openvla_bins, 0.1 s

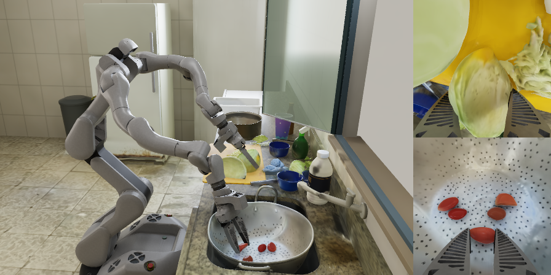R 134 416 1394, 35 94 2, -65 26 -71, 52. L 225 126 1774, 61 76 24, -15 -18 97, 119. Camera 920, 0 -94 -34

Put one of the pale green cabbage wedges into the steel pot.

128 128 128 128 128 128 111 128 128 128 128 128 128 251
